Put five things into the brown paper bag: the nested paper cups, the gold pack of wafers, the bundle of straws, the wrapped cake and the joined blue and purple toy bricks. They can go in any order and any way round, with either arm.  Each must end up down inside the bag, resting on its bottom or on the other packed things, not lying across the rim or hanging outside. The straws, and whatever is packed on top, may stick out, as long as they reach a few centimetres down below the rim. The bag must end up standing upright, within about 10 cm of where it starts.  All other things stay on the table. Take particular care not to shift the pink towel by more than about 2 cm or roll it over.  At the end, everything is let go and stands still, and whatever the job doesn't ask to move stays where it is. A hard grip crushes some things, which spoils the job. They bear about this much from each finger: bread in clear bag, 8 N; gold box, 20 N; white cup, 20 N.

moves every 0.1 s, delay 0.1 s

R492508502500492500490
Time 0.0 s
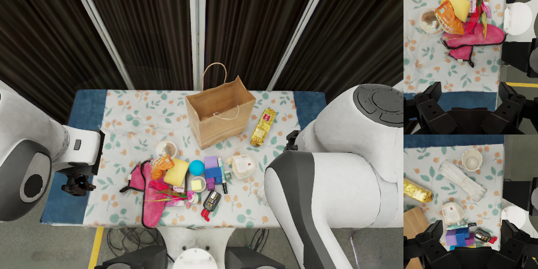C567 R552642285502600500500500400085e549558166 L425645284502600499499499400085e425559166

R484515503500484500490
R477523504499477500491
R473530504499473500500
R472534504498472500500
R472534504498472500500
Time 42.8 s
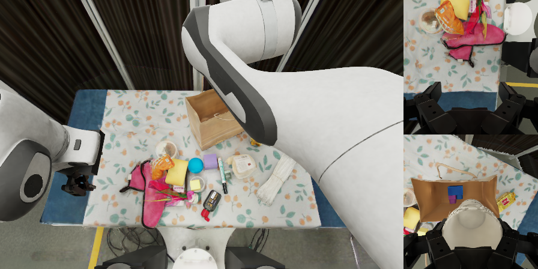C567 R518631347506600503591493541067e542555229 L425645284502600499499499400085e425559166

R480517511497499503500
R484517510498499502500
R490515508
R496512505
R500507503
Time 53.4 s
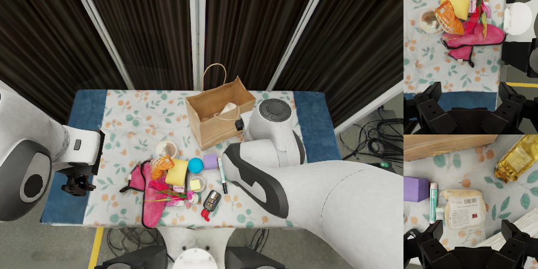C567 R538691308503600498596498528085e548552220 L425645284502600499499499400085e425559166

R491512492501502503500
R491512492502502503500
R492509493502502503500
R493506493501502503500
R493503493501502503500
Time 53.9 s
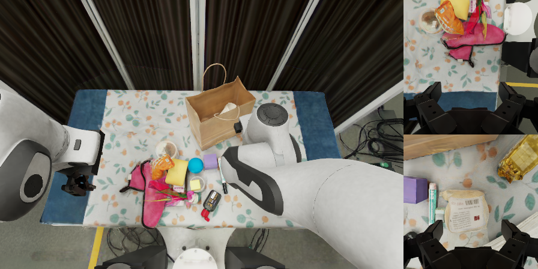C567 R537694307503600499596498527085e547553223 L425645284502600499499499400085e425559166

R493501493501501503500
R493501494501501503500
R493501494501501503500
R495501494501501503500
R498500495
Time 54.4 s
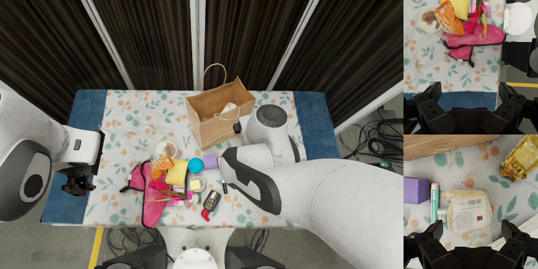C567 R536695307501600499597499525085e547553223 L425645284502600499499499400085e425559166

R501499496
R503497498
R503496499
R502495500
R500495500
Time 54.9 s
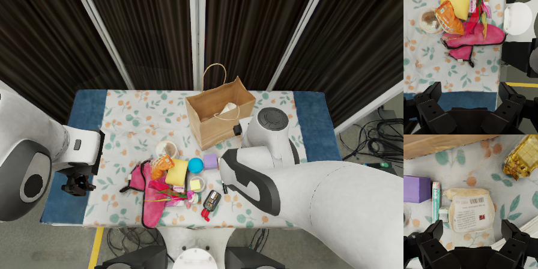C567 R536696306500600499597500525085e547553223 L425645284502600499499499400085e425559166

R499496499
R499497498
R499499498
R500500498
hold
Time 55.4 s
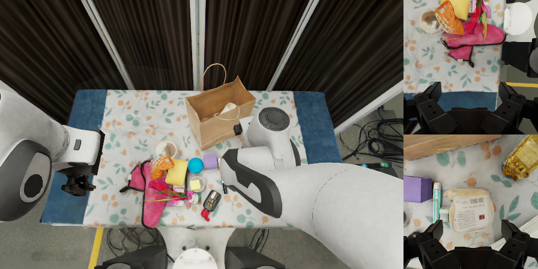C567 R535695306500600500597500526085e547553222 L425645284502600499499499400085e425559166

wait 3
R500511500
R500522500
R500533500
R500542502
R500538504
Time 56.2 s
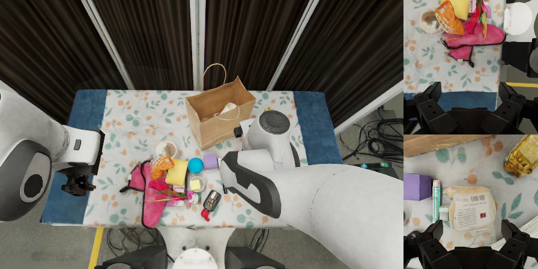C567 R536697304499600500597501525085e547553223 L425645284502600499499499400085e425559166

R499538506
R498534507
R497531508
R497526508
R496524509
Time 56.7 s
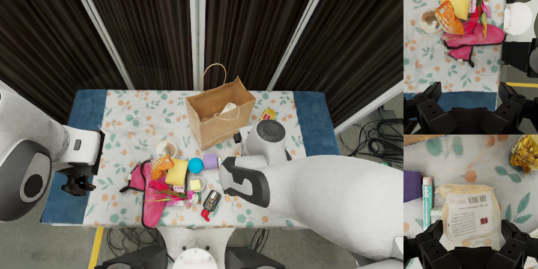C567 R537707303500600499597501525085e545556231 L425645284502600499499499400085e425559166

R496522509
R496521510
R496522510
R497522511
R497523511
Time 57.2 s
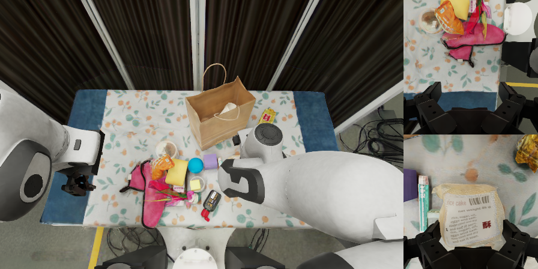C567 R536711303500600499597500525085e544557235 L425645284502600499499499400085e425559166

R497520511
R497517511
R497514511
R497513511
R498512509
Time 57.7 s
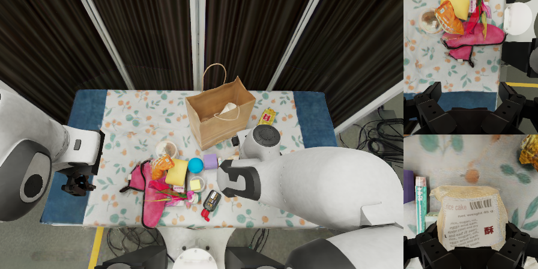C567 R536713303500600500597500525085e543559238 L425645284502600499499499400085e425559166

R500510505
R501507502
R501503500
hold
R500497499
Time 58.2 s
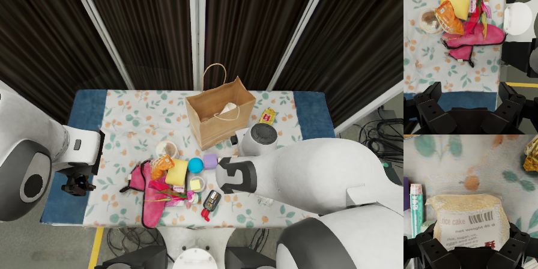C567 R536717306500600499597500525085e542561242 L425645284502600499499499400085e425559166

R500497499
R500497499
R500497499
R500497498
R500497498
R500497498
R500497498
R500497498
R500497498
R500497498
R500497498
R501498497
R501499497
R501499497
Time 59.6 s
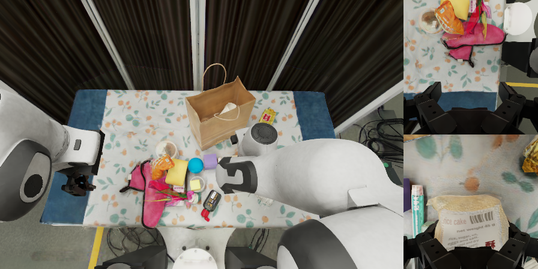C567 R535716306500600500597500525085e542561242 L425645284502600499499499400085e425559166

R501500498
hold
hold
hold
hold
R500500501500501500487
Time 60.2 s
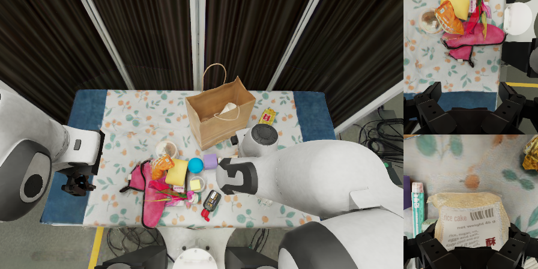C567 R536716305500600499597500525085e543561241 L425645284502600499499499400085e425559166

R500500501500501500487
R500500501500501500488
hold
hold
hold
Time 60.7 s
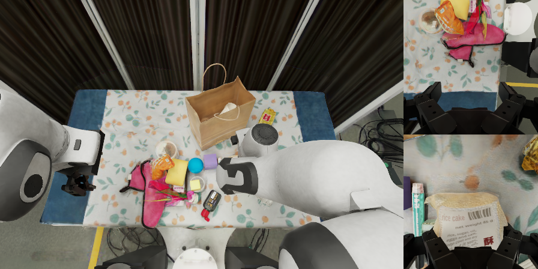C567 R536716305500600500597501525072e543560240 L425645284502600499499499400085e425559166

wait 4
R500489500
R500477500
R500453500
R500432502
R499416503502499499500
R499408503503498499500
R499407504503496498500
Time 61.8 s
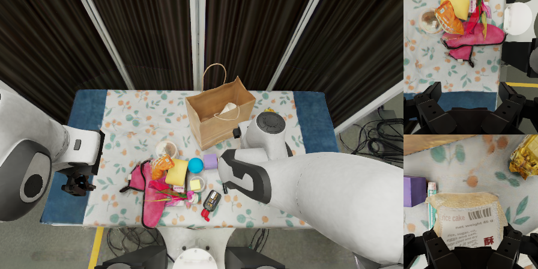C567 R535700306498600497597502524072e546555227 L425645284502600499499499400085e425559166

R499410505503495498500
R499414508502495497500
R499416511502495497500
R494422522502494497500
R489426531502493496500
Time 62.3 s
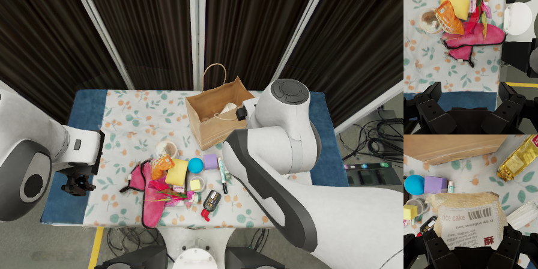C567 R534667307498600498596503528072e551550204 L425645284502600499499499400085e425559166

R486443538502493496500
R485459542501493496500
R487476542501493496500
R488489542500494496500
R488497542499494495500
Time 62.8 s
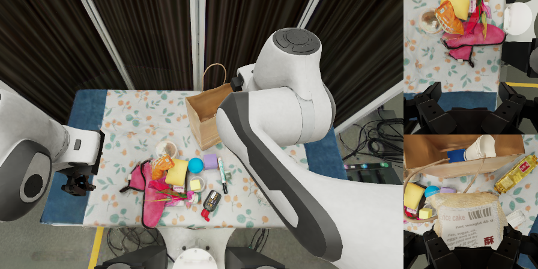C567 R528646316497600501594502534072e551550202 L425645284502600499499499400085e425559166

R487500543499494496500
R486501543499495496500
R486501544499495496500
R486501543499495496500
R485502543499495496500
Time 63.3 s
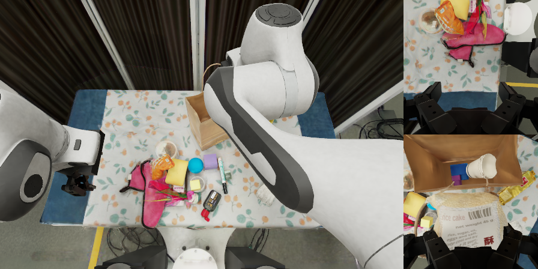C567 R523645327498600501593501537072e548551212 L425645284502600499499499400085e425559166

R485503543500495497500
R485504543500496497500
R490505534500496497500
R491505532499497497500
R491505530500497497500
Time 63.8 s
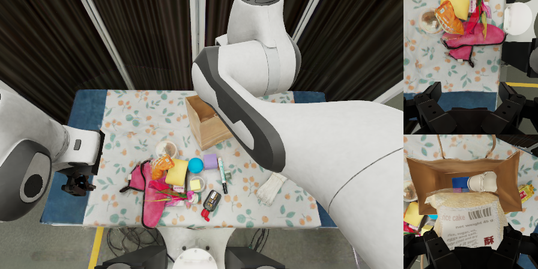C567 R518645337499600501592500540072e545553223 L425645284502600499499499400085e425559166

R491504530500497497500
R493504525500497497500
R494504523500497497500
R495504522500497498500
R495504521500497498500
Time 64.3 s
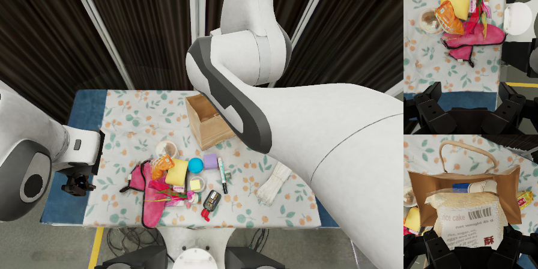C567 R515645343500600500591500541072e543555228 L425645284502600499499499400085e425559166

R495504521500497498500
R495505521500497498500
R494505521500497498500
R495505519500497498500
R496505516500498498500
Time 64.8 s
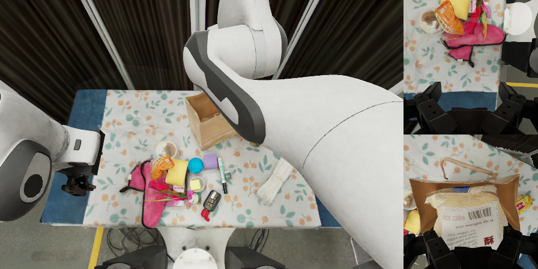C567 R514645346500600501591500542072e542556231 L425645284502600499499499400085e425559166

R498504514500498498500
R498504512
R499504511
R499504511
R499504510
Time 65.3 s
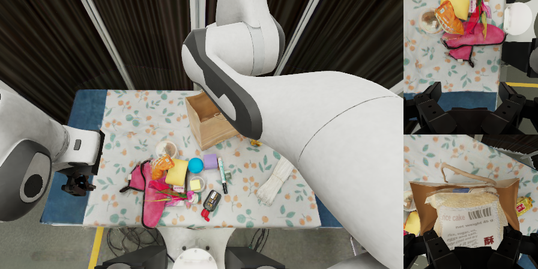C567 R513645348500600500591500542072e542557233 L425645284502600499499499400085e425559166

R500503508
R501502505
R502500502
R502499499
R502498498
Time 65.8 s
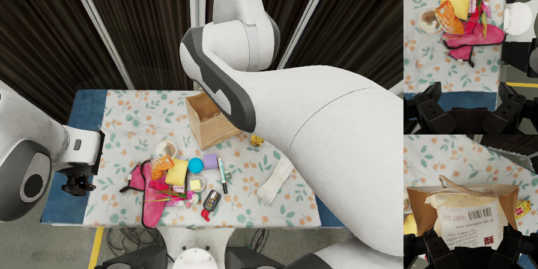C567 R513647350501600500590499544072e541558236 L425645284502600499499499400085e425559166

R501498497
R501498497
R501498497
R501498497
R501498497
R500498497
R500498497
R500499497
R501499498
R501500498
R501501498
